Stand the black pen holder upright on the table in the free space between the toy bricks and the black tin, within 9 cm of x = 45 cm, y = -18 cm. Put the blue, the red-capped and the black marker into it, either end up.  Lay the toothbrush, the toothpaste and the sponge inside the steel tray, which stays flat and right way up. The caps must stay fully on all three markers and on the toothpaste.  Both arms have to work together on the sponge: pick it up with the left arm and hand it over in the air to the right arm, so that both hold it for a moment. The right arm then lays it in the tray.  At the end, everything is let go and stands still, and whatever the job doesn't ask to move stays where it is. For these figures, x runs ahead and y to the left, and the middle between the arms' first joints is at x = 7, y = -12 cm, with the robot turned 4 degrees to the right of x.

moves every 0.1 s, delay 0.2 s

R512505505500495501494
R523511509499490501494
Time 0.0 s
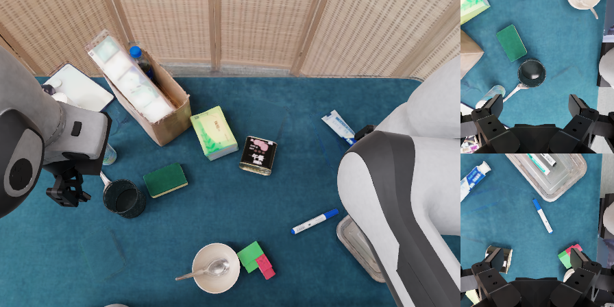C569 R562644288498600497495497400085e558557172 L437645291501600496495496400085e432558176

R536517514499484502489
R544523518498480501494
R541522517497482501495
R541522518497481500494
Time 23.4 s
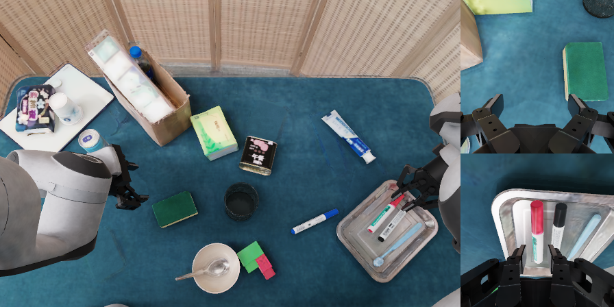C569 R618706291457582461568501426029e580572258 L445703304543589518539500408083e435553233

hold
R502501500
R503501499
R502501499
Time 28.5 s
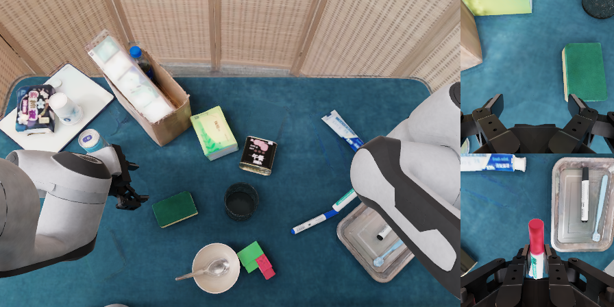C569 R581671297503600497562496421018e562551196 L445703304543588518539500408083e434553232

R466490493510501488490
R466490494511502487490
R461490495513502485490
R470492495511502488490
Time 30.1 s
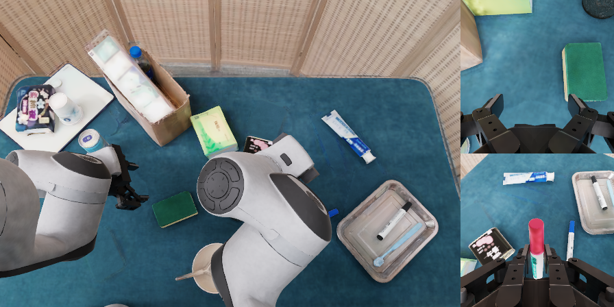C569 R533665296547584529555498417018e546554183 L445703304543588518539500408083e434553232

R476500509507503491490e494493533
R482499510506503493490e497494532
R484498509505503493490
R485498509505502494490
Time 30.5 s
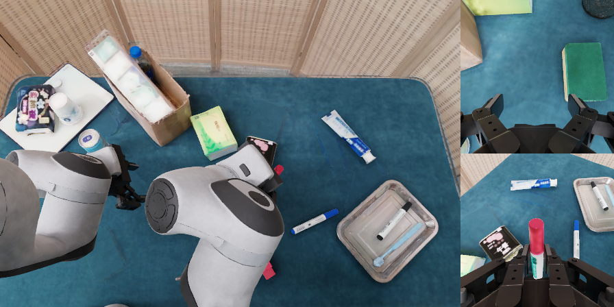C569 R523665296554577533554499416018e543553189 L445703304543588518539500408083e434553232

R488498508505501495490
R491497508505501495490
R495497507505501495490
R496496507506501495490
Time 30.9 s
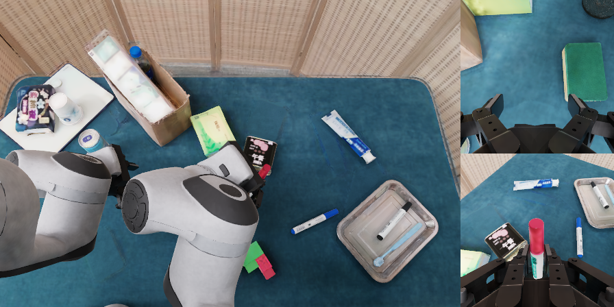C569 R518666296556576533553498415018e542552195 L445703304543588518539500408083e434553232

R496496507506501495490
R496496507506501495490
R498496508505501496490
R501497508505501497490
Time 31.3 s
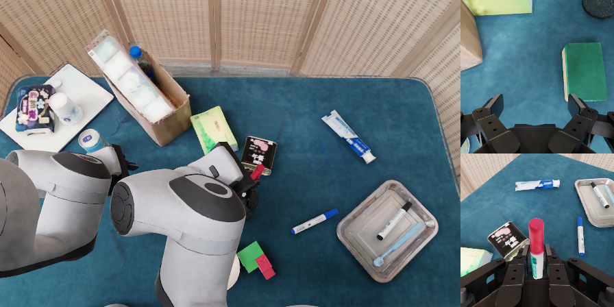C569 R515666296558574534553498415018e542552198 L445703304543588518539500408083e434553232

R504497508505501497490
R505496507505501497490
R505496507505501497490
R505495506505501497490
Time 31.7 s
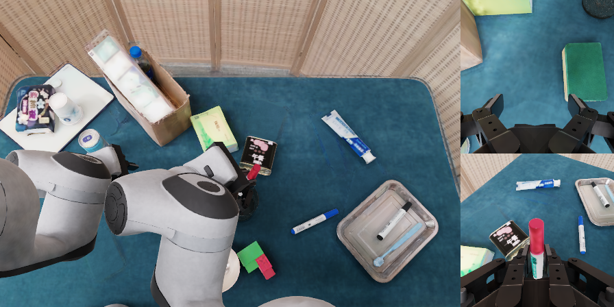C569 R514666297558574534552498415018e542552200 L445703304543588518539500408083e434553232

R504496505504500497490
R503498503
R501499502
hold
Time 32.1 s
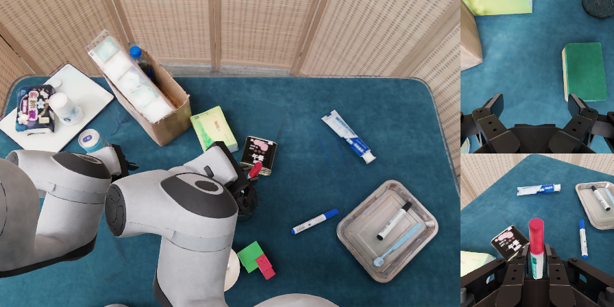C569 R515665298560571536552500414018e542552201 L445703304543588518539500408083e434553232

hold
hold
hold
R496513500
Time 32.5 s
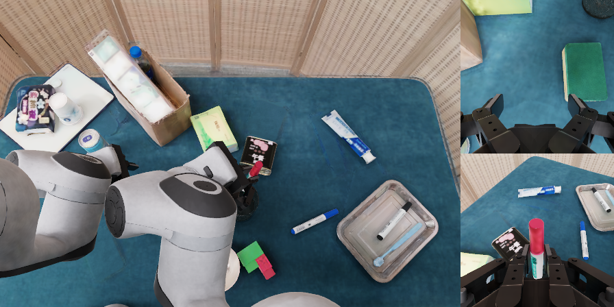C569 R515665298561571537552500415018e542552202 L445703304543588518539500408083e434553232

R493525500
R491537498
R491544496498501501490
R491546496497502502490
R491547496496502502490
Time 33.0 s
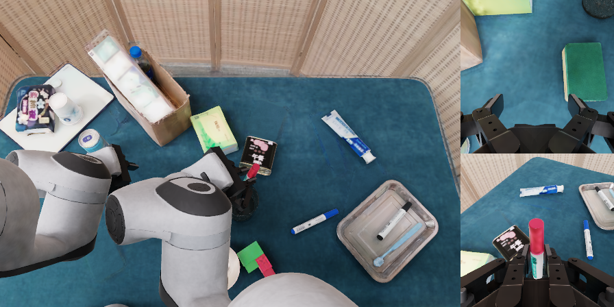C569 R513672298561569540553502415018e542552211 L445703304543588518539500408083e434553232

R492544496496501502490
R493541495497501501490
R495534494497501501490
R498528493
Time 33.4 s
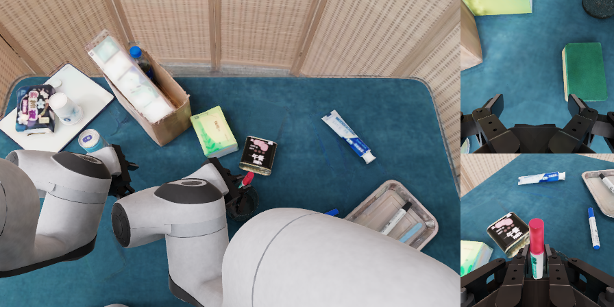C569 R511684298560570538552502415018e544554228 L445703304543588518539500408083e434553232

R499518495
R500509496
R500503498
R501500498
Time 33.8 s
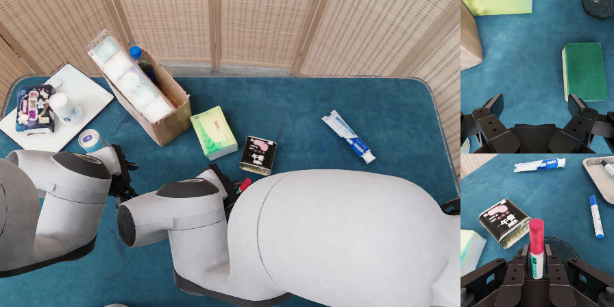C569 R511691296560572536551501414018e546557238 L445703304543588518539500408083e434553232

R501499498500499498514
R502500498500499498510
R502499498500499499510
hold
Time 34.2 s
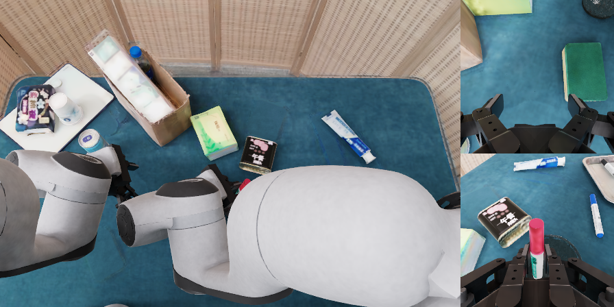C569 R510691296560571536551500414024e546558239 L445703304543588518539500408083e434553232

R502499499
R502499500
R502499500
R501498499
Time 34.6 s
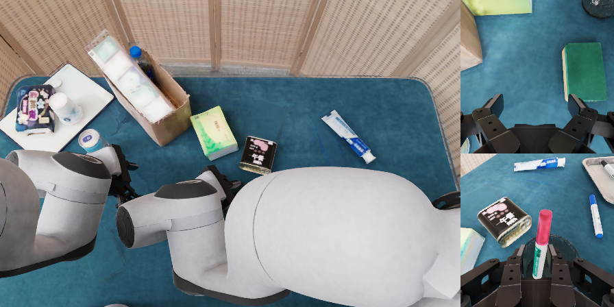C569 R510692296560571536552500414028e545558239 L445703304543588518539500408083e434553232

hold
hold
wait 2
R493489494
R485478489
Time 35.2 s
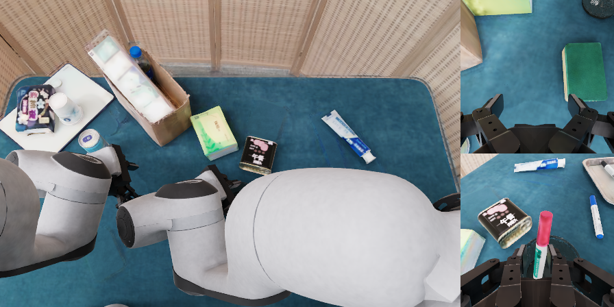C569 R511691296560571537552500414028e545557237 L445703304543588518539500408083e434553232

R483457487498500502500
R483438488496500503500
R508434494494498508500
R534436499493497512500
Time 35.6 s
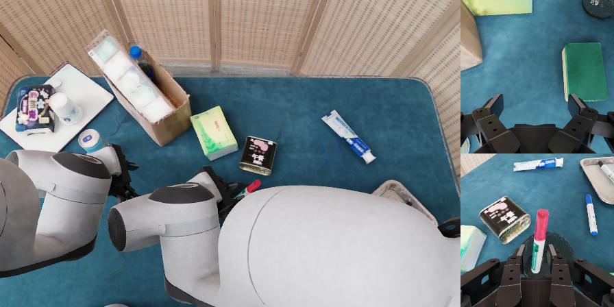C569 R506684292559574533551498414028e544555225 L445703304543588518539500408083e434553232

R555455501495497513500
R565473500496498512500
R561491492495498511500
R540505488493499509500
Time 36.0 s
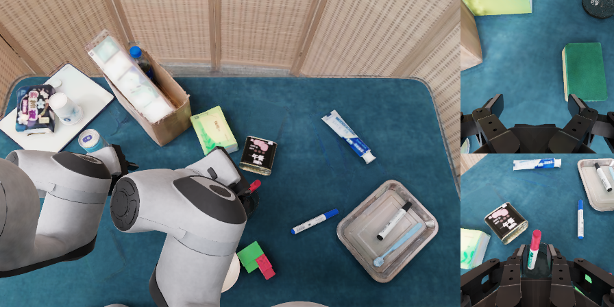C569 R516667294548583529554498416028e543553195 L445703304543588518539500408083e434553232

R535512488491499509500
R534514489490499510500
R539513490488498511500
R531511491491499509500
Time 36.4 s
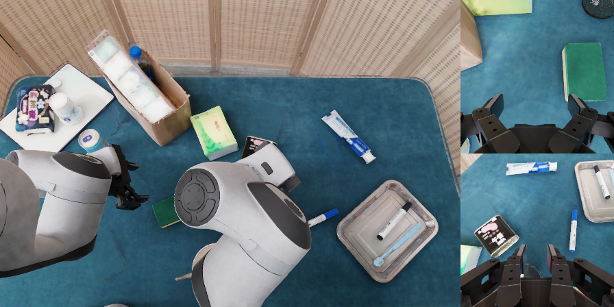C569 R529667292540588526556499417028e548555181 L445703304543588518539500408083e434553232

R533511491491499509500
R534512490491499510500
R539514490489498511500
R531512491491499509500
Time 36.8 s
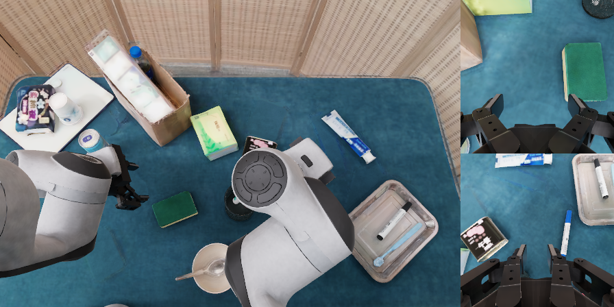C569 R541669292531593519558498418028e552555180 L445703304543588518539500408083e434553232

R532513492491499509500
R534514493491499510500
R540516494490499511500
R533514495491500509500
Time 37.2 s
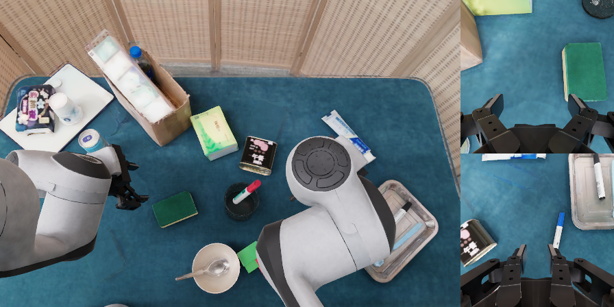C569 R551671291522597513560497420028e556554180 L445703304543588518539500408083e434553232

R535516495490500510500
R537518496489499510500
R542521496488499511500
R534519498489500509500
